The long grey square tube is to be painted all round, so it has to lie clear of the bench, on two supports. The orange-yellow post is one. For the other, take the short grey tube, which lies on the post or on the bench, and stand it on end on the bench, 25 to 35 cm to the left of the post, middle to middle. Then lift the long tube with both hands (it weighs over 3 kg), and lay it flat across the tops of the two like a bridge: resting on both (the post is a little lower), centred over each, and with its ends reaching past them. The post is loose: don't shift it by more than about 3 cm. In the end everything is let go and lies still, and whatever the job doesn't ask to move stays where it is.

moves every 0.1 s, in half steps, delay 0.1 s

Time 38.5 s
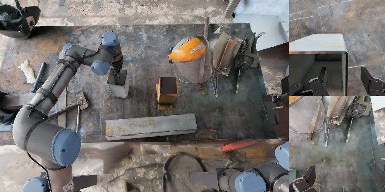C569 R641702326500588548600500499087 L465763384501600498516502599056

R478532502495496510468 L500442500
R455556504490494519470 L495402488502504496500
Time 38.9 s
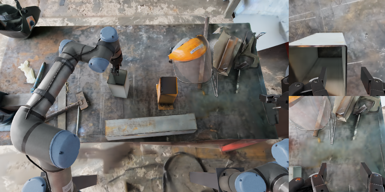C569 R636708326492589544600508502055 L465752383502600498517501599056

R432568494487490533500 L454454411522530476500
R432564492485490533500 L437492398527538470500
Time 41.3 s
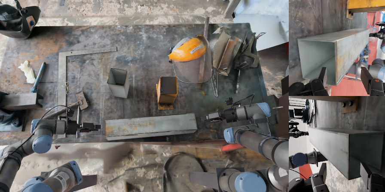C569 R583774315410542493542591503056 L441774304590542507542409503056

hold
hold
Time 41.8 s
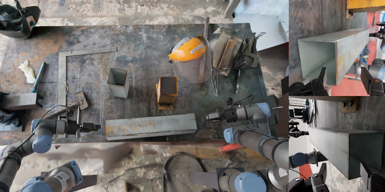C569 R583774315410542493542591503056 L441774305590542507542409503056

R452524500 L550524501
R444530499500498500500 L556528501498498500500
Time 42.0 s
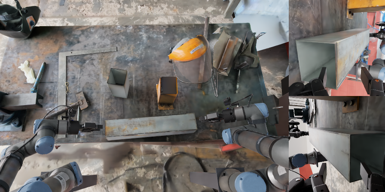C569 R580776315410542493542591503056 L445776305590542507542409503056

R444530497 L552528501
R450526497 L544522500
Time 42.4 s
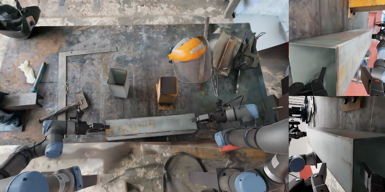C569 R571780315410542492542591504056 L453780305590542508542409504056

R488508501 L510506501
R494504501 L504504498
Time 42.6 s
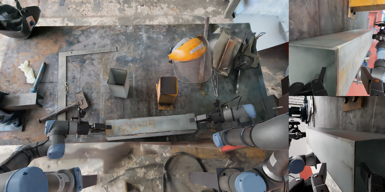C569 R569781315410542492542591504056 L455781305590542508542409504056

hold
hold
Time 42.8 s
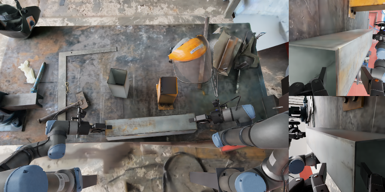C569 R568782314410542492542591504056 L455781305590542508542409504056

hold
hold
R500500500500500498460 L500500500500500500460
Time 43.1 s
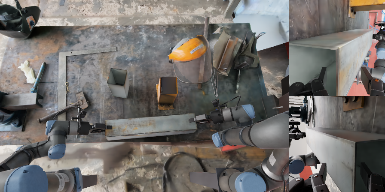C569 R568782315410542492542591504056 L455781305590542508542409504056

R500500500500500500460 L500500500500500500460
R500500500500500500460 L500500500500500500460
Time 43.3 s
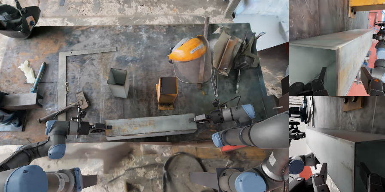C569 R568782315410543492542590504045 L455782305590542508542409504048

R500500500500500500464 L500500500500500500460
R498494500500500500480 L500498502500500500475
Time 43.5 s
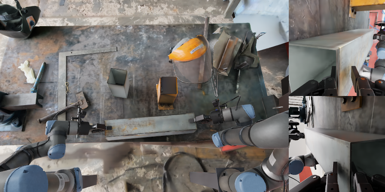C569 R569783315410543492543590503020 L455782305590542508542409504023

R502500500500500500481 L496502502502500500481
R500500500
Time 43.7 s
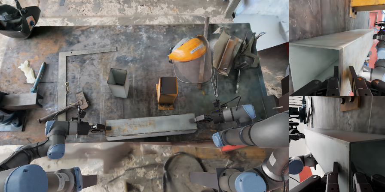C569 R569783315410543492542590503019 L454782305590542508542409504018

hold
R498500502500500500514 L510508505
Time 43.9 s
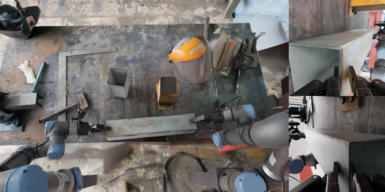C569 R569783315410542492542591503019 L454782305590542508542409504018

R506494501 L508506501500500500514
R512490501 L502500496
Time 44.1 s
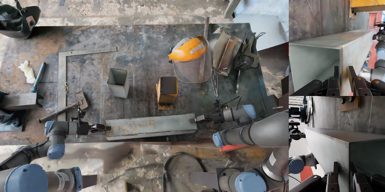C569 R570783315410542492542591503023 L454782305590542509542409504017

R510488499500500500492 L507504495
R506490501502500500486 L503506490498502502494
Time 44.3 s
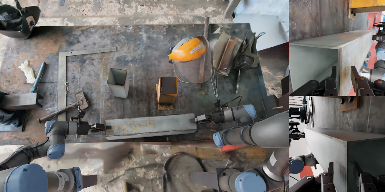C569 R571782315410542492542591503032 L454782305591542509541409504028

R500500498500500500488 L500502498500502500486
L500500500500500500486
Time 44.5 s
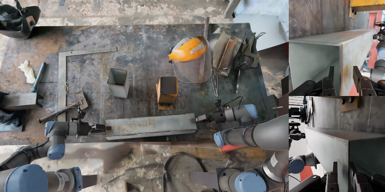C569 R571782315410542493542591503020 L454782305590542508542409504025

hold
hold
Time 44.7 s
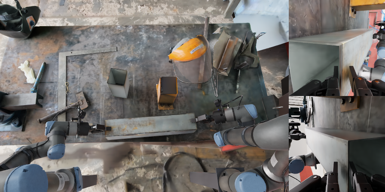C569 R571782315410542492542591503019 L454782304591542508541409504019

hold
hold
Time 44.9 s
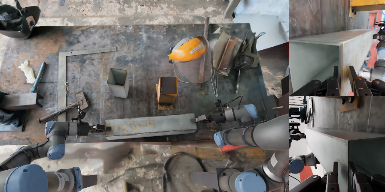C569 R571782315410542492542591503019 L454782305591542508542409504019

R498500500 L496500502
R494502499 L492500503
R494504499 L489500505
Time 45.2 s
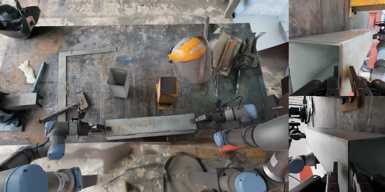C569 R571782315410542492542591503019 L454782305591542508541409504019

R494506499 L491500505
R498506502 L496500504500500500505
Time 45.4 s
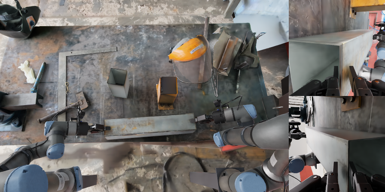C569 R570782315410542492542591503019 L453782305591542508541409504019

R498506502 L498500502500500500505
R500504502 L498500502500500500505
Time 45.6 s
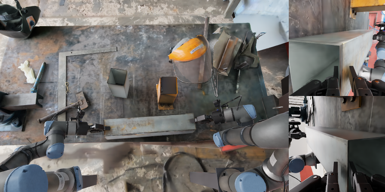C569 R570782315409542492542591503019 L453782305591542508541409504021

R502504500
R502504502
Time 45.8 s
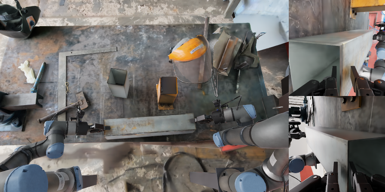C569 R570782315409542492542591503019 L453782305591542508541409504024

R502504502
R502504500
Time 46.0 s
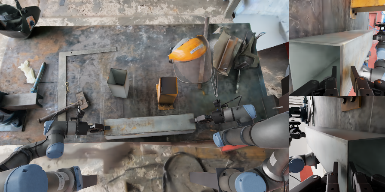C569 R570782315410542492542591503019 L453782305591542508541409504024

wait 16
L500500500500500500495
L500500500500500500495
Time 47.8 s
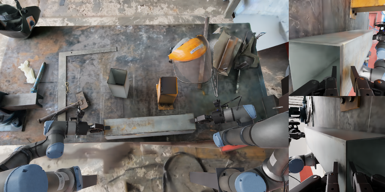C569 R570783315410542492542591503019 L453782305591542508541409504024

L500500500500500500495
hold
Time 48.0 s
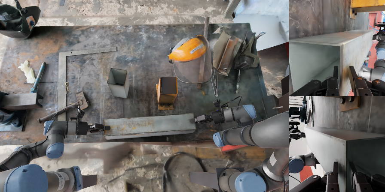C569 R570783315410542492542591503019 L453782305591542508541409504019

hold
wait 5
R500500500500500500481 L500500500500500500482
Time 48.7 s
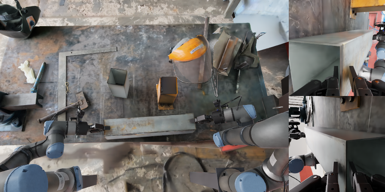C569 R570783315410542492542591503019 L453782305591542508541409504019

R500500500500500500481 L500500500500500500482
R500500500500500500483 L500500500500500500482
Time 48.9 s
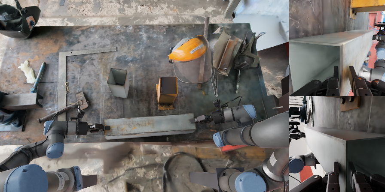C569 R570783315410542492542591503016 L453782305591542508541409504018

R500502502500500500486
R500502502500500500486
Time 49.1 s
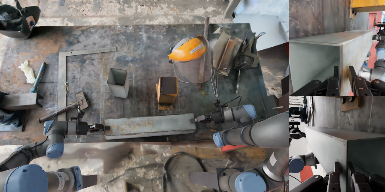C569 R570783315410542492542591503015 L453782305591542508541409504018

R500502500500500500486
hold
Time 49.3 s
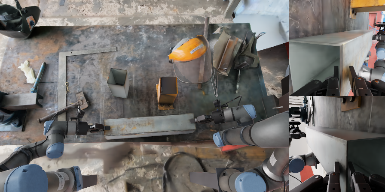C569 R570783315409542492542591503015 L453782305591542508541409504018

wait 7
R500488500 L500486502
R500474500 L500472502
